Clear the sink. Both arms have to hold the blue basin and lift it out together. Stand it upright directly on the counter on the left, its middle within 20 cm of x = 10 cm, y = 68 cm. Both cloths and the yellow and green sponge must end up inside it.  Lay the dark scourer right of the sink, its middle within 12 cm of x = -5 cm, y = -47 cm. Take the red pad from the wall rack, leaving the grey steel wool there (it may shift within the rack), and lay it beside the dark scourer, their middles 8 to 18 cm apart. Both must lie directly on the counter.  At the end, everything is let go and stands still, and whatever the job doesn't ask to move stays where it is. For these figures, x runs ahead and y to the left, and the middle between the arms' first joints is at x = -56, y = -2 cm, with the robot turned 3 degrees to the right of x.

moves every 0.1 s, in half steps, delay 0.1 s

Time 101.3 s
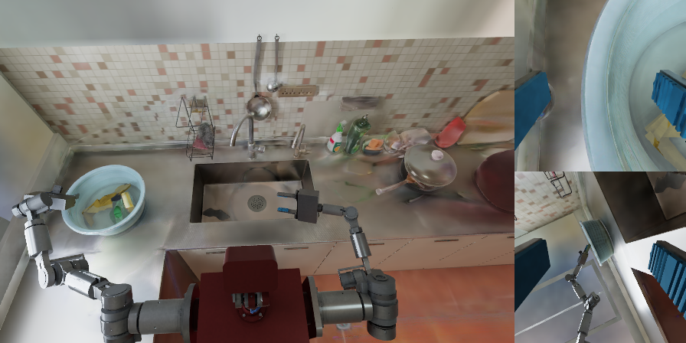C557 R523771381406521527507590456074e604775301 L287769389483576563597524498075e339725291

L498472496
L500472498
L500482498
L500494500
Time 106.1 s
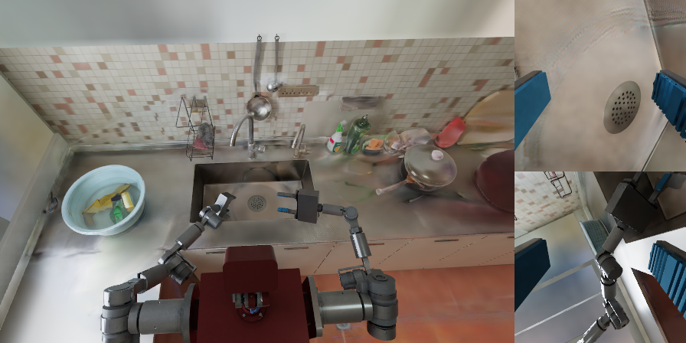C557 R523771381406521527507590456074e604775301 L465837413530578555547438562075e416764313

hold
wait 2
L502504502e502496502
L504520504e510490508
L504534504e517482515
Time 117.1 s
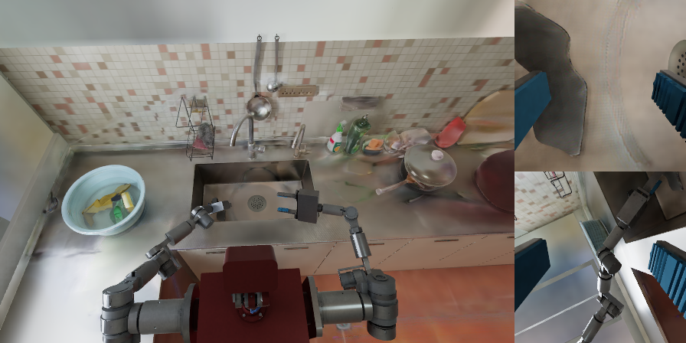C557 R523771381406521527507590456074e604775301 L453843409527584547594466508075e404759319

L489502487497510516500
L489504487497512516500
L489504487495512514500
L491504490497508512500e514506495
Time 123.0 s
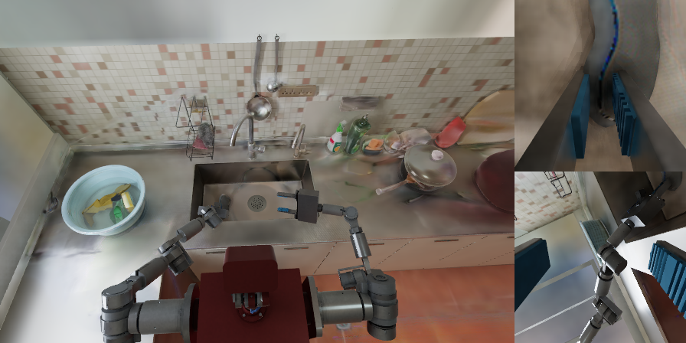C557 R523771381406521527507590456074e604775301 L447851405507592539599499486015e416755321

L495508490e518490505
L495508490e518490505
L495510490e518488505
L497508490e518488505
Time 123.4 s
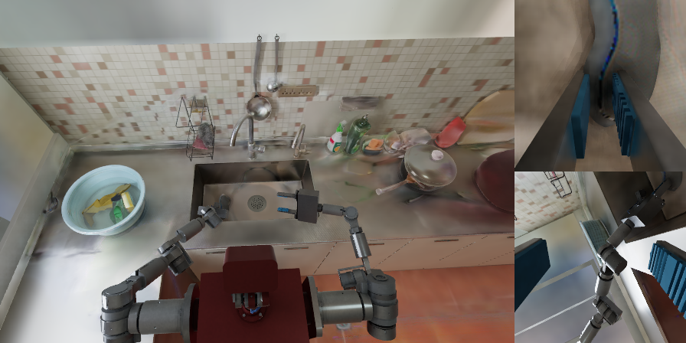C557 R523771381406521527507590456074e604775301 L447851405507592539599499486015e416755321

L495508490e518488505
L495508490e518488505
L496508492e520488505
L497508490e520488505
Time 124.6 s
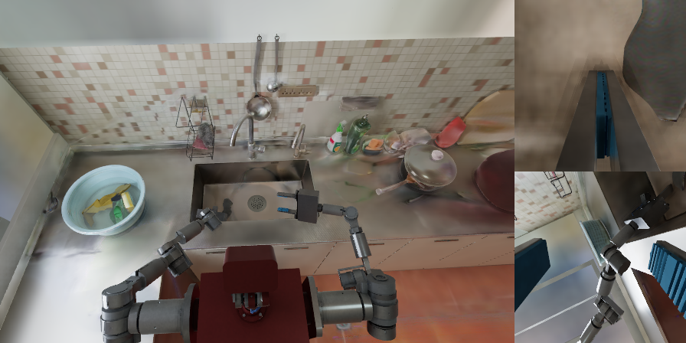C557 R523771381406521527507590456074e604775301 L443855400504594535599502485000e415756320

Le522484507
L508492500e504498500
L518472501498502498500e500504496
L520448503e497512490
L506432504e495518486
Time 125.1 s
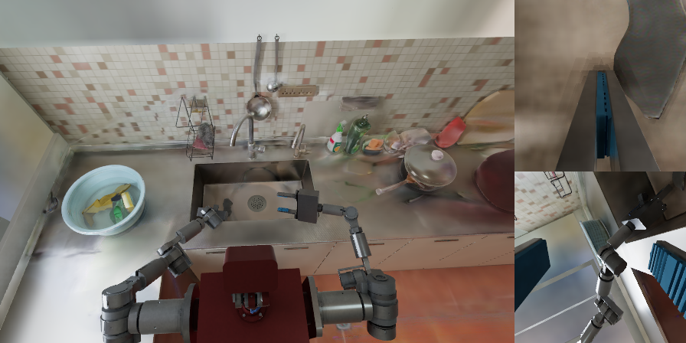C557 R523771381406521527507590456074e604775301 L446848401505594535599501484000e415757319

L492430508502498500500e495518484
L488452505e497512490
L492484500e500502498
hold
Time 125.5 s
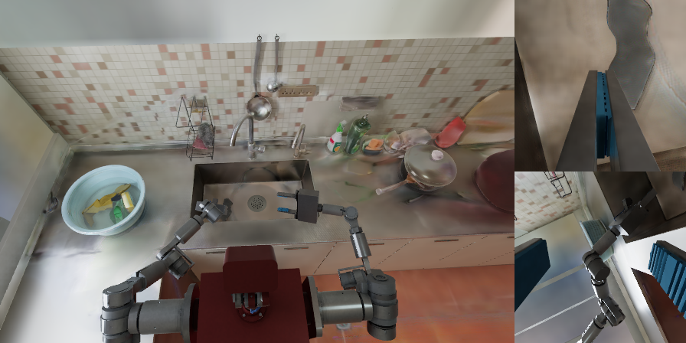C557 R523771381406521527507590456074e604775301 L446838402505593536599501485000e414760317

hold
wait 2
L500506500500504502540
L502512498500508500540
L504512498500510500540
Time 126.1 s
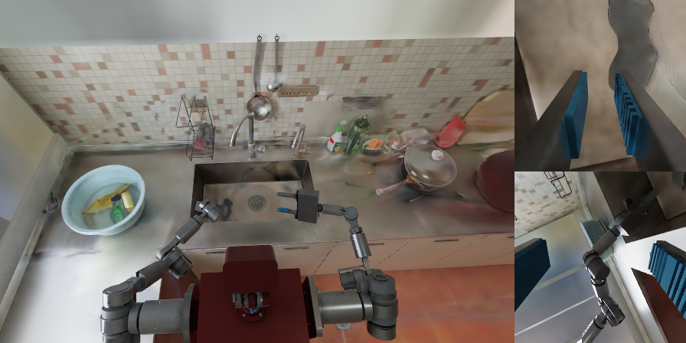C557 R523771381406521527507590456074e604775301 L445839402505593535598501482041e414760317

L504510500500508500534
L502508500500506500520
L502508500502506500500e482496505
L504508500502508500500e480496507
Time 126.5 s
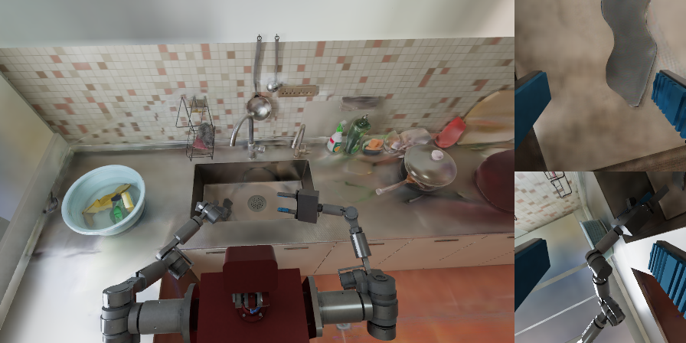C557 R523771381406521527507590456074e604775301 L446842401507593535597501477074e413760317

L502508498500508500500
L502506500
L502506500500504500500
L502504500500506500500
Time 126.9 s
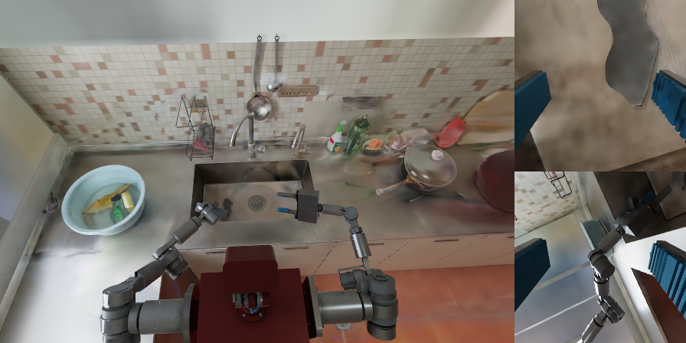C557 R523771381406521527507590456074e604775301 L446843401509593535596501473074e411760318

L502504500
L502504500502504500500
Le488496505
L500504498500502500500e490492507
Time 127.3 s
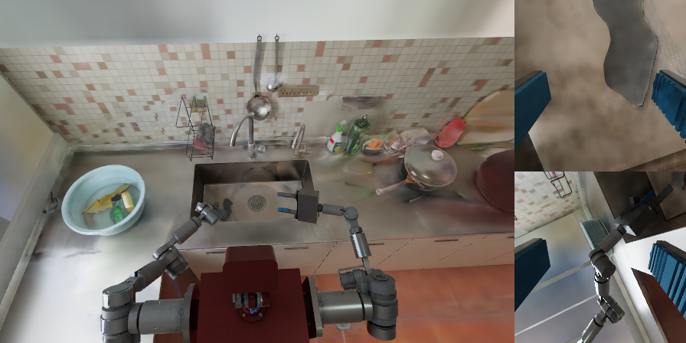C557 R523771381406521527507590456074e604775301 L446844401509593535595502470074e410759318

L500504500500504500500
L502504502
L502504500500504500500
L502504500
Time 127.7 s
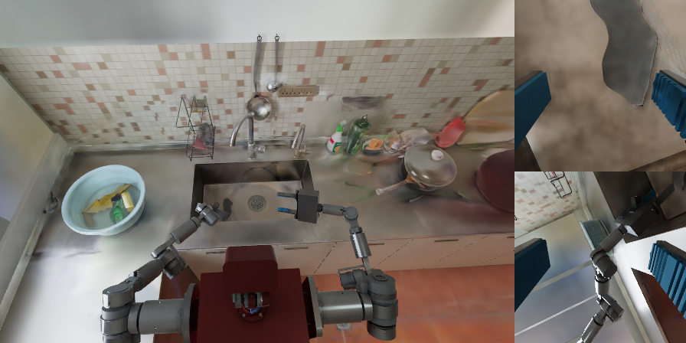C557 R523771381406521527507590456074e604775301 L447845401511593535594502467074e409759319

L502504500500504500500
L502504500
L502504500500504500500
hold
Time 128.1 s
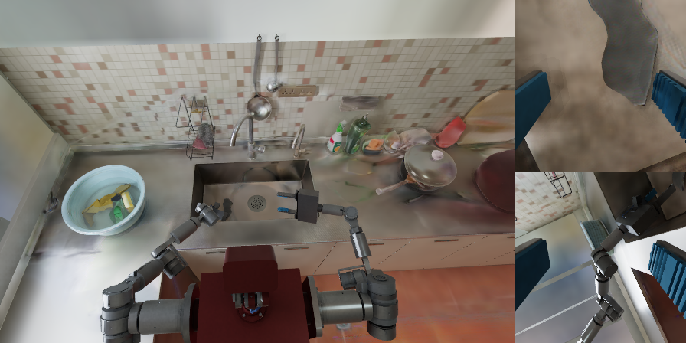C557 R523771381406521527507590456074e604775301 L447846401511593535593502465074e409759319

hold
hold
hold
L502510502500498498500e504500500
L506530504e518494503
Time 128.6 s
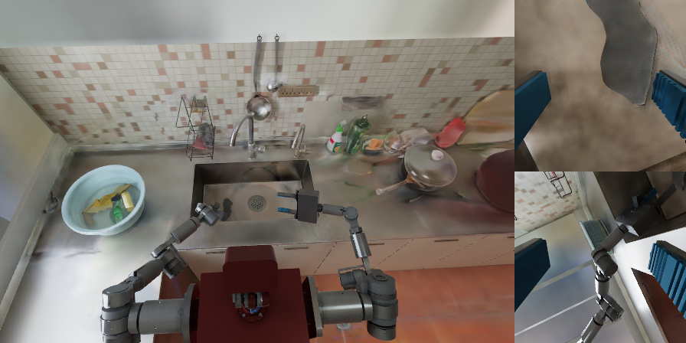C557 R523771381406521527507590456074e604775301 L447847401512593535593501465074e410758319

L508542502502498496500e528490505
L508532502e520494501
L504512500e512496503
hold
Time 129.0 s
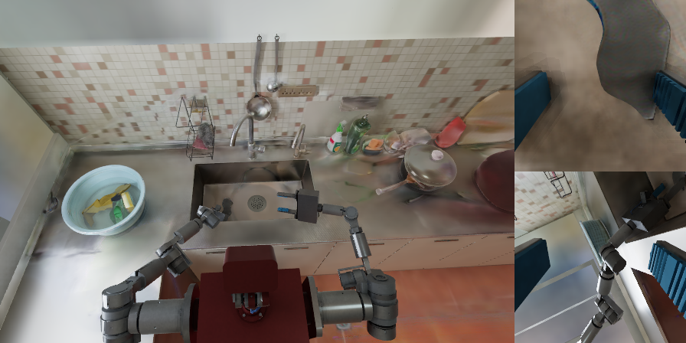C557 R523771381406521527507590456074e604775301 L448853402513592536594500466074e414757320

hold
hold
hold
hold
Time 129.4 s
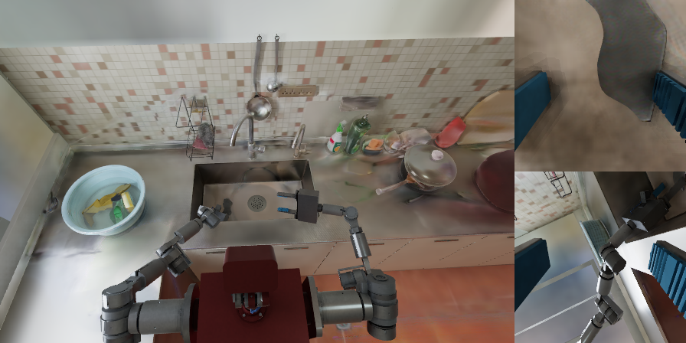C557 R523771381406521527507590456074e604775301 L449853402513592536594500465074e414757320

L500502500
L500506500
L500504502
L500504500
L500506500
L500506500
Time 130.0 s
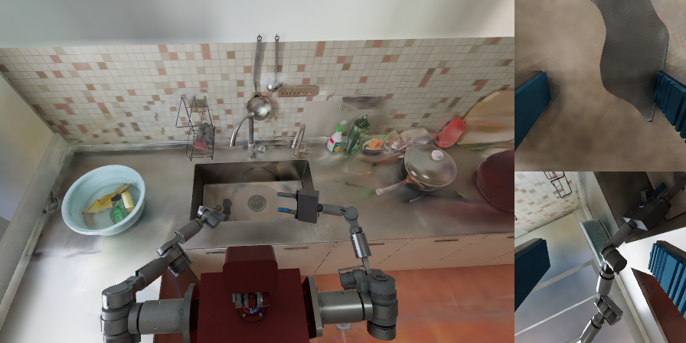C557 R523771381406521527507590456074e604775301 L448854402513592536594500465074e415756320

L500504498
L498504498
L498506500
L500506500e504488508
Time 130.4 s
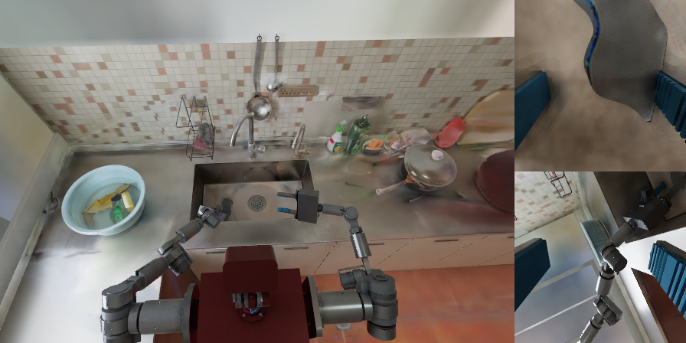C557 R523771381406521527507590456074e604775301 L449855402514592537594500465074e416755321

L500504500
L500504500
hold
hold
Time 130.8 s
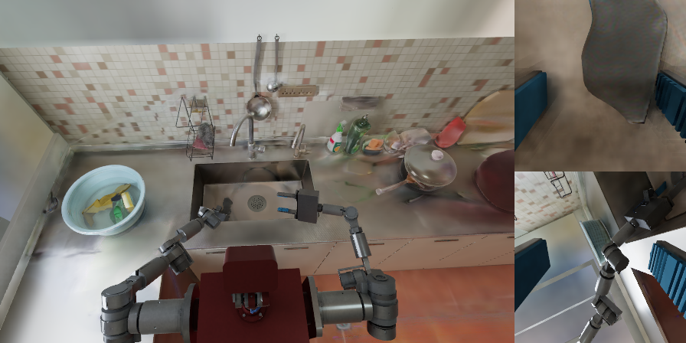C557 R523771381406521527507590456074e604775301 L449856402513592536594500465074e417754322

hold
hold
L500500500502502504500
L502498502504506508500
L502498502503508510493
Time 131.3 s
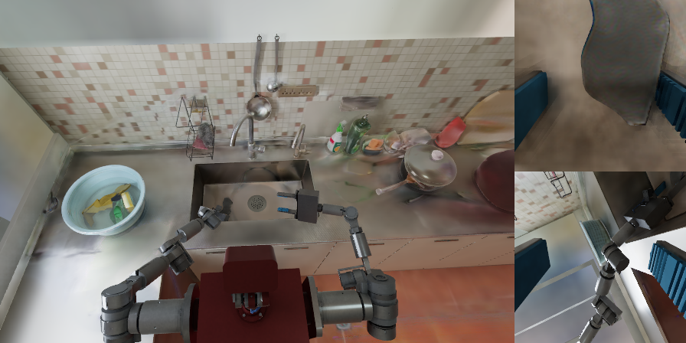C557 R523771381406521527507590456074e604775301 L448855403512592537593503464074e418754322

L502496502503508512493
L502498500502504508460
L502498500500500502460
L500500500500500500460
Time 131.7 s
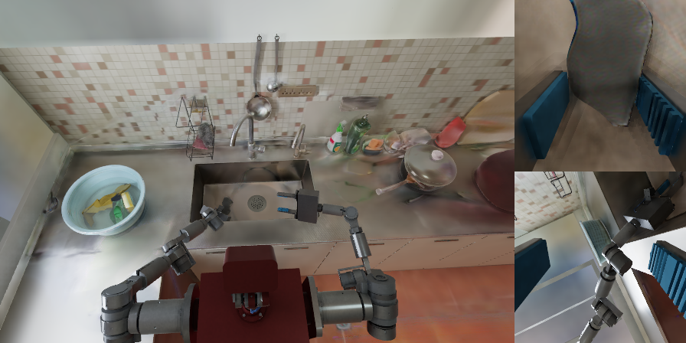C557 R523771381406521527507590456074e604775301 L450855402509592538592507461035e420753322

L500500500502500500466
L500500500500500500483
L496502498500500502488e506498500
L500502498500500502488
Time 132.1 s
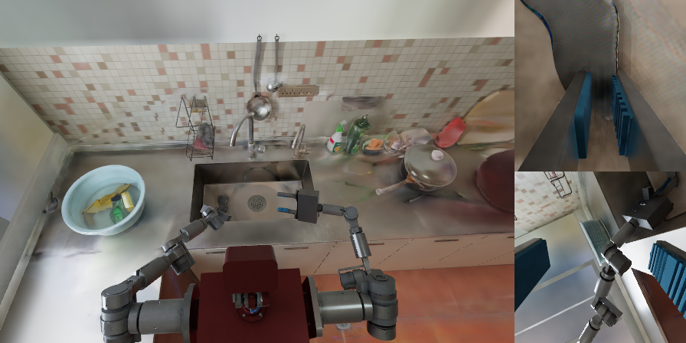C557 R523771381406521527507590456074e604775301 L450854404509592539591508460013e420753322

L498504498500500502489
hold
hold
hold
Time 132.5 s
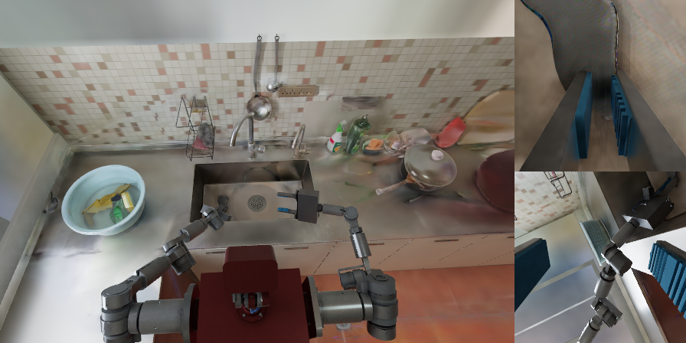C557 R523771381406521527507590456074e604775301 L450854404509592539591509460013e419753322

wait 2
L498498498
L498494498
L496490500500500500490
L496488500500500500492
L498486500500500500494
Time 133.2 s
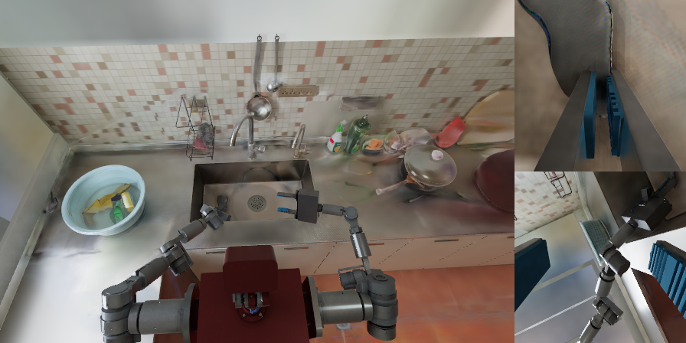C557 R523771381406521527507590456074e604775301 L450852403509592539591508460000e416755321

L500484500
L498480500
L498478500
L500500500
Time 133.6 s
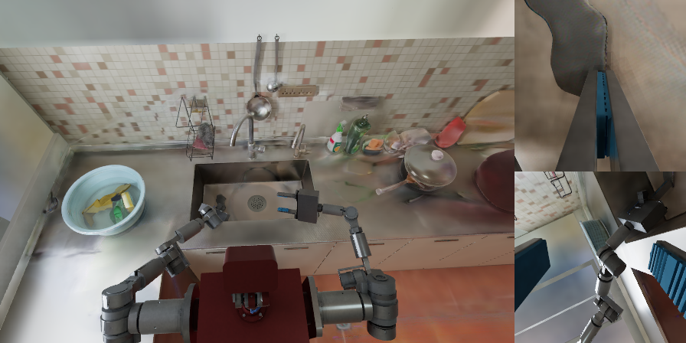C557 R523771381406521527507590456074e604775301 L449848403509592538592508460000e413756321

L500500500
L500492500
hold
hold
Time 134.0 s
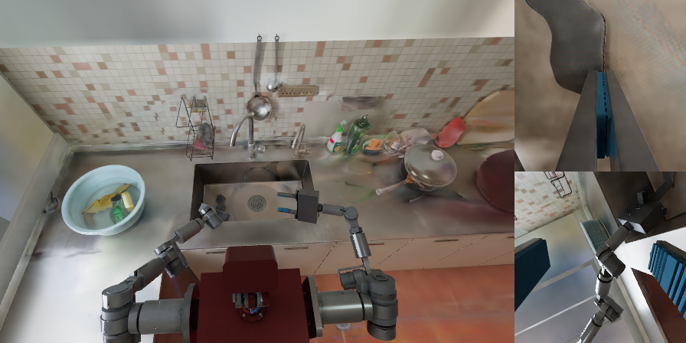C557 R523771381406521527507590456074e604775301 L449849402508592538592508461000e412757320

hold
hold
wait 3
L506498506500494490540
L511496513503488480540
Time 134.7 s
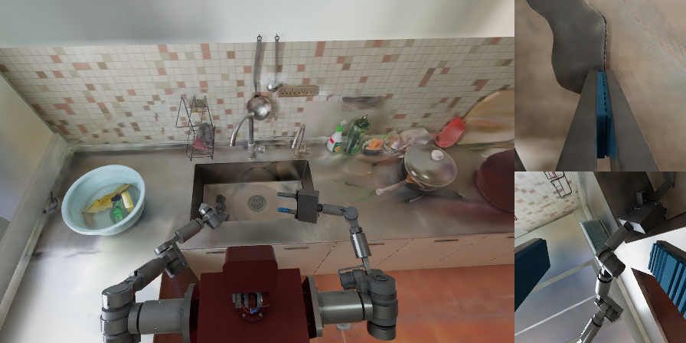C557 R523771381406521527507590456074e604775301 L449849403510592538592506462019e412757320

L513496515503486478540
L513494513503486478534
L513494513503486478520
L511496515503488480500
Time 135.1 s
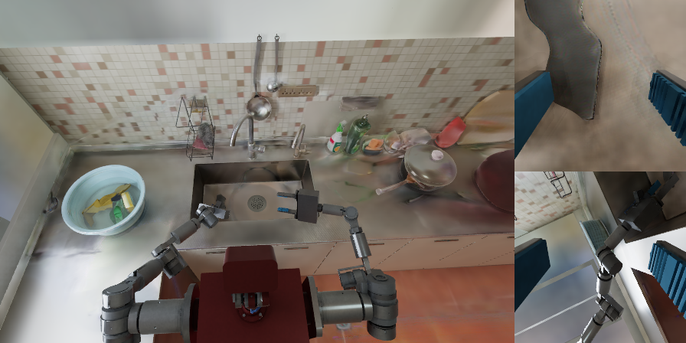C557 R523771381406521527507590456074e604775301 L452847406521588542596491472074e409759319

L511494515503488480500
L513494513503486478500
L513496513503486478500
L513494515503486478500
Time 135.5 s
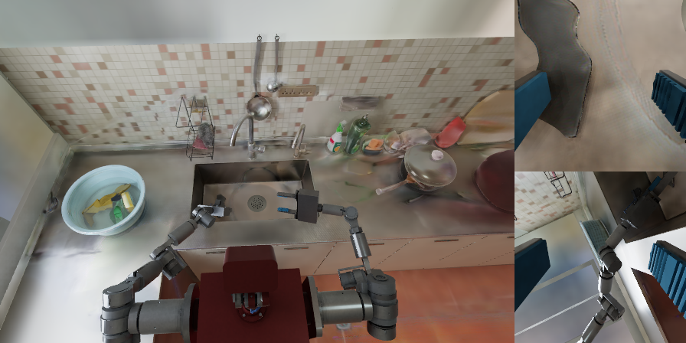C557 R523771381406521527507590456074e604775301 L455846409530583547595476481074e408760318

L505508510501492488500
L500522504
L502520502
L502518502
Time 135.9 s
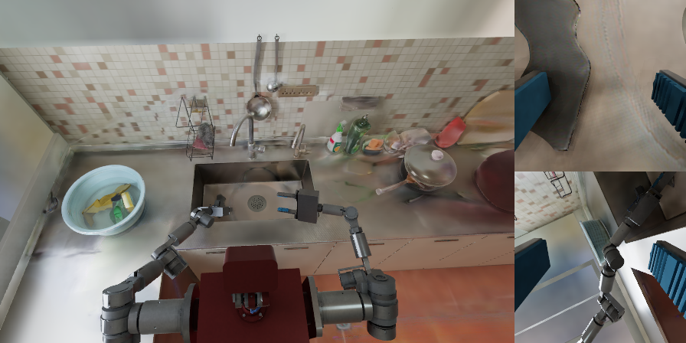C557 R523771381406521527507590456074e604775301 L456849410533581548594471484074e410759319

L502510504
L502504502
L506502498498498502500
L508502494496496504500
